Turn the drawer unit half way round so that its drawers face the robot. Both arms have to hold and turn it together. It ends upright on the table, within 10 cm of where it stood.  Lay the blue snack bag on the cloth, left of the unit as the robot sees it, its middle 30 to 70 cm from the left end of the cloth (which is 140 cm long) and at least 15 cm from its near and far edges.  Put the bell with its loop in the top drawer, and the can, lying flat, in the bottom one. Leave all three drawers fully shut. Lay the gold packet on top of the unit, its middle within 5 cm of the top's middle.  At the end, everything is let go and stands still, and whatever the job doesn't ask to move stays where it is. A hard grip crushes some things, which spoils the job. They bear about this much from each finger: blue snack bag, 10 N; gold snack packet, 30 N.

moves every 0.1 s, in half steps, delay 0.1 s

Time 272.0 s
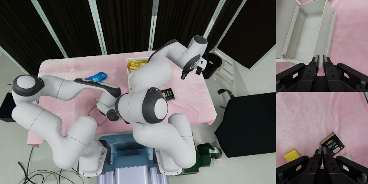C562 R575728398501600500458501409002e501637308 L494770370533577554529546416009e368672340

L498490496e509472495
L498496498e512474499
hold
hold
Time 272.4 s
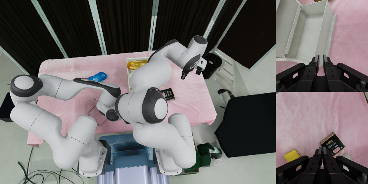C562 R575728398501600500458501409002e501637308 L494768369533577555529547416009e369670339

hold
hold
R500512498500504504499 L516496502498516504490
R501524494499510506499 L532490505495530510490
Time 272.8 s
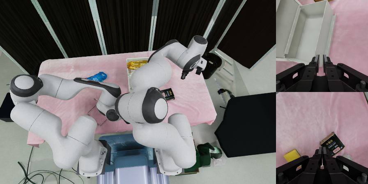C562 R575728397500600500457500410002e502637308 L495768369534578553525547415007e370668340

R505532492497512508499 L539484512493536511493
R504530496497512506499 L539482512493536511500
R502526498497512508499 L538484506493536509500
R502528496497512506499 L533486510493536511500
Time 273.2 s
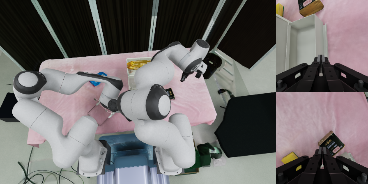C562 R575734396494600499449496414002e504636311 L503765371540583539497543410001e376663343

R503528494497512506499 L533488508495536511499e547462515
R503530494497512506499 L536488506497536512499
R502528496497512508499 L536490506499536510499
R504528496497514508499 L534494506499534510499
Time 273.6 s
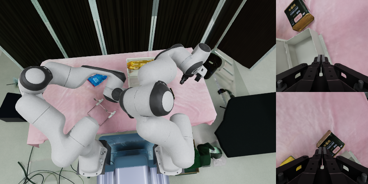C562 R575740394489599498442492419002e507635314 L511762372542587526470541414001e385657346

R504528496497514508499 L531496509499534510499
R503530494497512506499 L533496508501534512499
R502530496497512506499 L535496508503534512499
R502528496499512508499 L533498508505534511499
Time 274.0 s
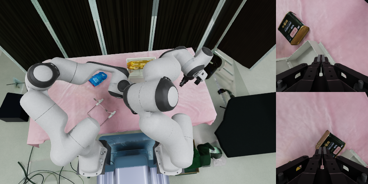C562 R576746393483599498435487425002e511634318 L518760374541590517446539425001e392655350

R502528496499512508499 L531502507505534511499
R505528494497512508499 L531502509507534511499
R503530494497512506499 L533502508509532511499
R502528498497512506499 L533504508509532511499
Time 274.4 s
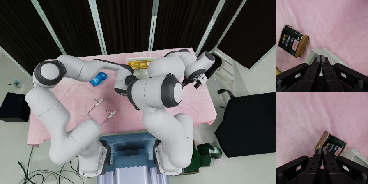C562 R576751392477597498429482431002e515632321 L525760376538592512426538444001e399656354

R502528496497512508499e530492517 L533506508511532511499
R502528496497512508499e534492520 L533506510511532511499
R504528496499512508499 L533508510513532509499
R503530494497512506499 L531508509515532510499
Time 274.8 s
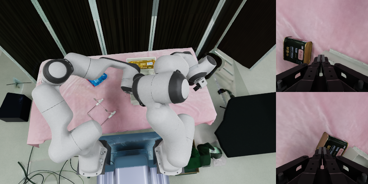C562 R577757390472596499425477438002e520631325 L533761378533594512412535468001e407658358

R500528496497510506499 L527510509515530508499
R502522498497510506499 L525510507513524505499
R502518498499508506499 L519508506510520505499
R502510500 L510506505506510503499
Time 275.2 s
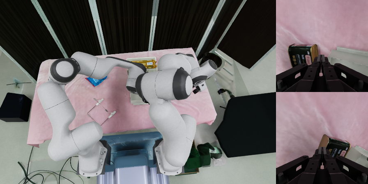C562 R577761389468595500421473444002e523632328 L538762379531594515406533489001e412659360

R500508502500502502499 L508504505504508502499
R500510500498504502499 L510506505508512503499
R502514498498506504499 L513506505508514503499
R502512500498506504499 L516506504508512503499
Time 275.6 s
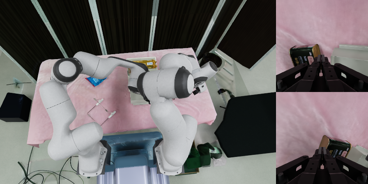C562 R577763389466594500420472446002e525632330 L540763380531594517405532498001e415659361

R502512500 L512506503508512503499
R500506502 L506506503506508501499
L502504502e497510506
hold
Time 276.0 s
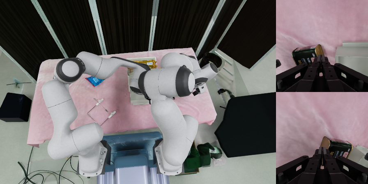C562 R577764389465594500420471448002e526632331 L542764380531593518405531505001e417660362

hold
hold
hold
hold
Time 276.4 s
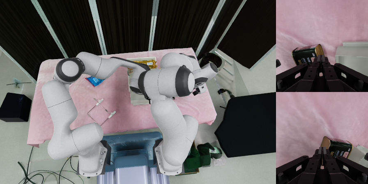C562 R577765389465594500420471448002e525633332 L542764380532593518405531505001e417661362

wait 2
R496516498500502500499 L502514500
R492530497 L504526500
R492540495500502500499 L508538503
R492536497 L511536505498502500499
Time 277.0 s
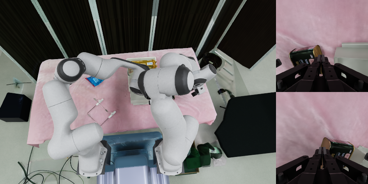C562 R576769388465594500419470449002e525634334 L542768380531593518405531505001e418663363

R494530499 L513530505
R492526499 L511526505
R492518499 L512518503
R492512499 L512512503
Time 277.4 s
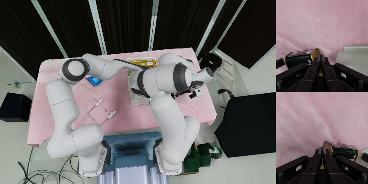C562 R574775388465594500419470449002e525637337 L544773381531593517405531505001e420667365

R494504497 L512506503
R492502497 L511504505
R490500497 L514502504
R486498496e506488485 L514502504
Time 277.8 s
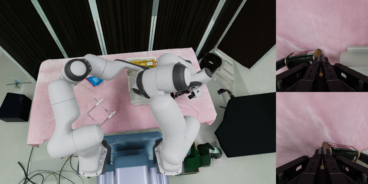C562 R573776388465594500419470449002e524637337 L546774381531593518405531505001e421668366

R488498497e507488487 L512502503
R488498497 L512500503
R488490497 L512492503
R488484497 L512484503
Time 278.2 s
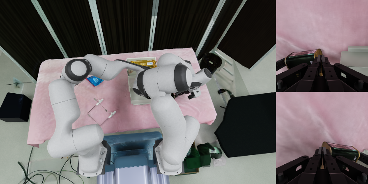C562 R573775388466594501419471449002e525635335 L546774381531594518405530505001e422667366

R488464497 L512466503
R489452495 L510448501
R487440495 L508434501
R485438494 L506432499
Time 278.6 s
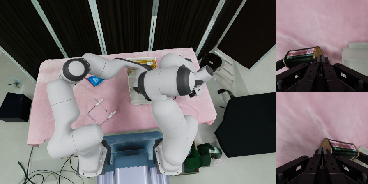C562 R573767388466594502419472449002e525631329 L546766382531594518405530505001e420664364

R487436495 L508432501
R490436495e492480445 L502436500
R500436496e483488452 L494440497
R499438494 L496438498
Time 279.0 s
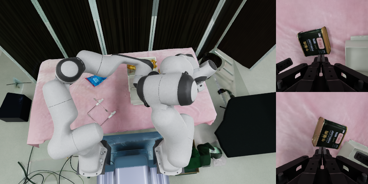C562 R572753388465594501419470449002e523628320 L547752382532593518405531505001e418659361

R501464494 L496464498e487492495
R498488496 L498490498e494502501
R500504496 L498508496
L502504500
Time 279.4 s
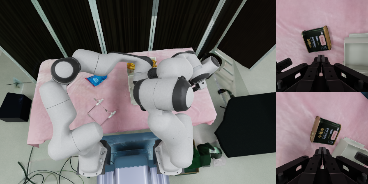C562 R571749387465594501419470449002e521628317 L547748381531593517405531505001e415657360

hold
hold
hold
hold
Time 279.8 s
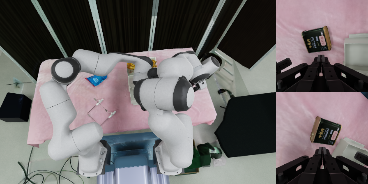C562 R572749387465594501419470449002e522627317 L547747382531593517405531505001e415658360

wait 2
R512524485500502502499 L496524485502502498499
R523544472500504504499 L493546469503504494499
R530552467499504506499 L490556461501504492499
R518528486 L494530479
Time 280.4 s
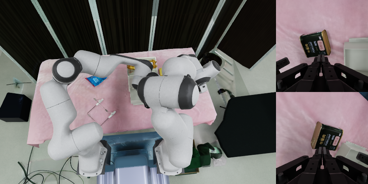C562 R575756383462593501419468451002e527626319 L546755376534592518406534508001e416658361

R511522491500500502499 L497518490
R509524489500500502499 L498520486500502498499
R514526483 L496528479
R513518489500500504499 L496522483500502496499
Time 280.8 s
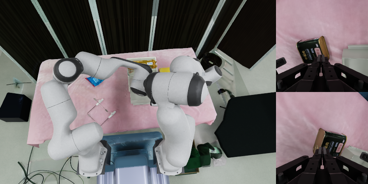C562 R578760380461592501419466452002e533625322 L545760373536592517407535509001e416660361

R507516493 L497514490
R505514494 L499512490
R507512493502502502499 L499512492500500498499
R505512494 L501512492
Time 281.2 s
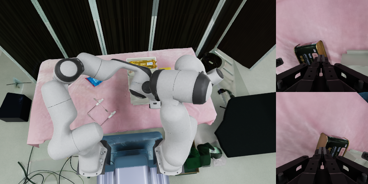C562 R579763379460592500420465452002e537625324 L545762372537591518407536509001e416661362

R507512495 L497512490498502498499
R505510494 L499510492
R502506498 L500504496
hold
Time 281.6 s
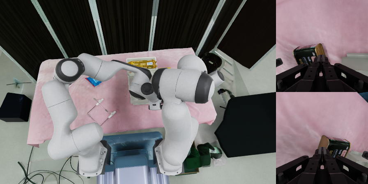C562 R580765377459591501420465452002e539625325 L544764371538591517407537510001e416662363

hold
hold
hold
hold
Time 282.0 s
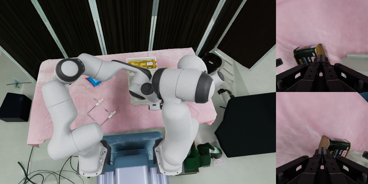C562 R580765378459591501420465452002e539625325 L544764370538591517408537510001e416662363

hold
hold
hold
R496516498 L502516502
R492530497498502500499 L504530502
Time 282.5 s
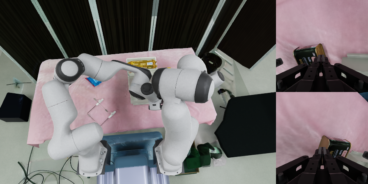C562 R580766378459591501420464452002e538626327 L544765370538591517408537510001e416663363

R494540495 L508540501500502498499
R494540499 L510538501
R494532501 L510530503
R492526501 L512526503
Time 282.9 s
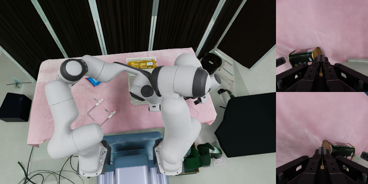C562 R578774376459591501419464453002e537629332 L545772371539591517408537511001e418667366

R492514501 L514516502
R490508501 L514510502
R490502499 L512504503
R490500499e509490489 L512502503
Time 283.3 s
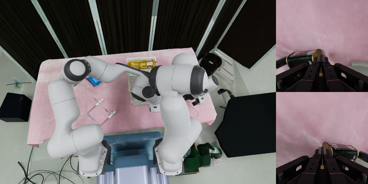C562 R577776376459591501419464453002e537630334 L548774371539590517408538511001e420669367

R488498499e510490485 L512502503
R486498498 L512502503
R486498498 L512502503
R486498498 L512502503
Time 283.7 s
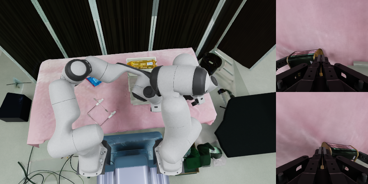C562 R576776376460592501419466453002e538629332 L549774371539591517408537511001e421670367

R486490498 L512492503
R486482498 L512484503
R486474498 L512476501
R484472496 L510468501
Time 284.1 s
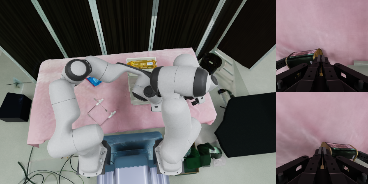C562 R577773377461592502418466453002e538628330 L549773372538591517408537510001e421669367

R483482494 L508476501
R482494496 L508486501
R484502496 L510494501
R486500496 L512494501
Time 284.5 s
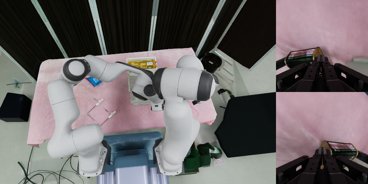C562 R576771376461592502418466453002e540626326 L549771372538591517408537510001e420668366

R486500498 L512494501
R486500498 L512494501
R486500498 L512494501
R486500498 L512494501
R486500498 L512494501
R486500498 L512494501
R486500498 L512494501
R486500498 L512494501
R486500498 L512494501
R484496498 L514492502
R482494498 L516488502
R482480498 L516476502
R480470496 L514464502
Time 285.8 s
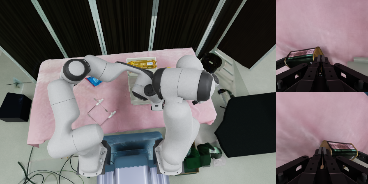C562 R577770376461592502418467453002e539625324 L549770371538591517407537510001e420667366

R478464496499500506499 L512456501
R479466494499500506499 L510454501
R481482494 L512470501
R480494496498498504499 L514484502
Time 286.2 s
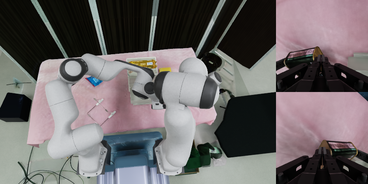C562 R576763377461592503418467453002e540623319 L549763372538591517407536510001e419664364

R481502494495498506499 L514494500
R483502494497498506499 L516492500
R482502496 L516492502
R482502498 L514492502
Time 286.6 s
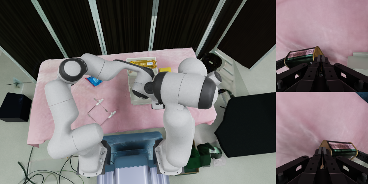C562 R576764376460592502418466453002e539623319 L549763371538591517407536510001e419664364

R482502498 L514492502
R482500498 L514492502
R482500498 L516492502
R482500498 L516492502
R482500498 L516492502
R482500496 L514492502
R482500496 L514492502
R470478497 L504470502
R460456496498500504499 L492448501500504498499
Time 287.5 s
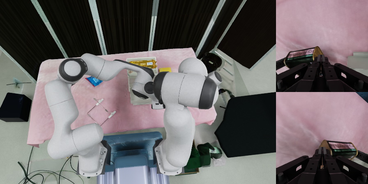C562 R576763376460592503418466453002e535623317 L548763371538591517407536510001e417662363

R448444496 L482432502
R448450494498502504499 L482434502
R446458494497502506499 L480446502500504496499
R440464496499502506499 L473454505500504496499
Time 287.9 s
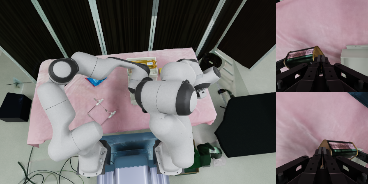C562 R570752377461592503417467455002e519627311 L542752372537591517407536512001e409658358

R423474502497502506499 L457466507500504496499
R415482501497504506499 L449472509500506498499
R411492502497504506499 L445482510500506496499
R413496505500504504499 L444486512500506496499
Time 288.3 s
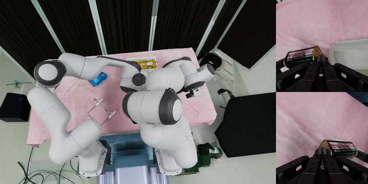C562 R557748378461592504416466457002e509631303 L529748375537591516408535514001e397656353

R433500503 L465490506498506496499e454512483
R433500503498502504499 L465490506498506496499e452518483
R427498506497504506499 L459490508498506496499
R429498506499502506499 L463492506
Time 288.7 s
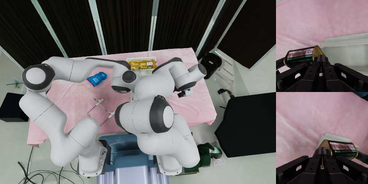C562 R546748380460592505415466459002e503634296 L518748377538591515408536517001e385658347

R429500504500502504499 L461490504500504496499
R437500503 L472490503500506496499
R435498505498502504499 L467490504498506496499
R451498503 L484492500498504496499
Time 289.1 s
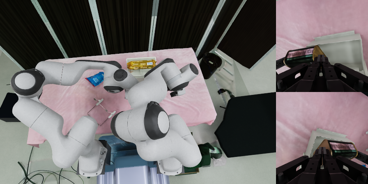C562 R535748381461592506415466461002e500636291 L507747379539591514409536519001e377659341

R459498504 L494492499
R463498504500502504499 L498492498
R457496505e490510481 L490492501
R458496501 L490492499498504496499
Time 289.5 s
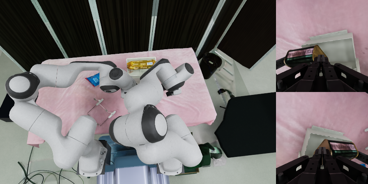C562 R531748382461592506414466462002e498638288 L503747380538591514409535520001e373660337

R464496500 L498492496498504496499
R470496501500502504499 L502492498
R468498503 L502492496
R466498500 L498494496
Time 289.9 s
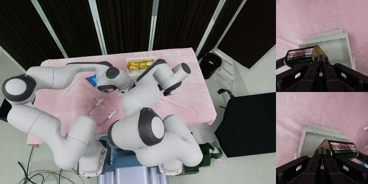C562 R528748382461592507414466463002e497640285 L500747381539591514409535520001e370661334

R468498501 L500494496
R476496501 L508492497
R480496500 L515492496e499510506
R482496500 L517492496e501508508
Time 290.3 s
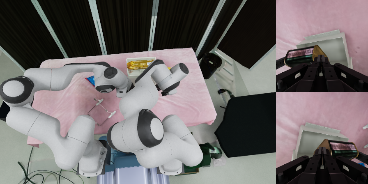C562 R526748382461592507414466463002e496640284 L498747381539591513409536520001e368661333

R482496500 L517492496
R482496500 L517494496
R482496500 L517494496
R482496500 L517494496
R482496500 L517494496
R482496500 L517494496
R482496500 L517494496
R482496500 L517494496
R482496500 L517494496
R482496500 L517494496
R482526502 L516524500
R481556506 L516552504
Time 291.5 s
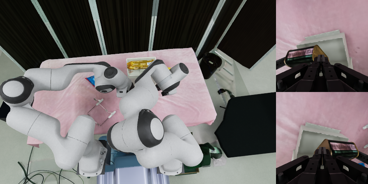C562 R525749382461592507414466463002e497640286 L497749381538591513409535521001e368663334

R483554508 L518552504
R485538510 L519534506501504494499
R481532510 L515528506
R479534512 L513530507
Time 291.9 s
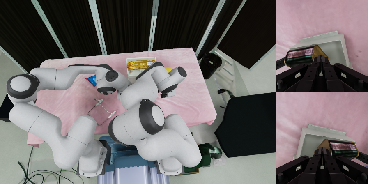C562 R525760383461592507414466463002e497639294 L497759382539591513409535522001e370665338

R482524518 L517522514
R481514526 L516510524
R479514526 L514512522
R479512524 L514508520
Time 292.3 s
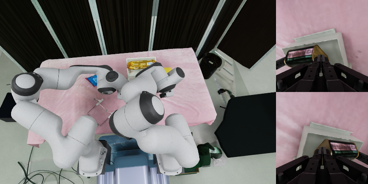C562 R525765387461592507414466463002e498639301 L497764386539591513409536521001e371668341

R481508524 L516504520
R482506518 L517504514
R482506514 L517504510
R482512502500500500499 L517510496498500500499
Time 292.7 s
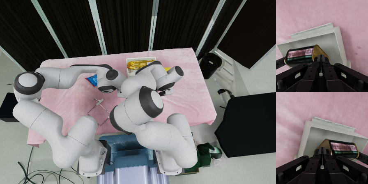C562 R525767391461592506414466463002e497640305 L497766390539591513409536521001e372669343

R483518492500500496499 L517516488500500504499
R482522482499500492499e492504481 L517522476499500510499
R480522478501502492499e491504475 L517522474499500510499
R480516482501502494499 L517516476499500506499e522496518
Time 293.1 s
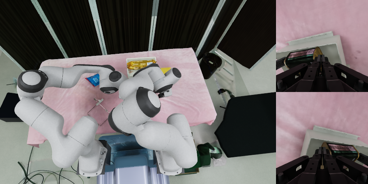C562 R526771388468594507411472464002e495642304 L498770387532594513407529521001e375669346

R480514482500500498499 L517514478500500504499
R487506493 L508508485
R496502502 L501502492
R500496504500500502499 L494496495498500498499
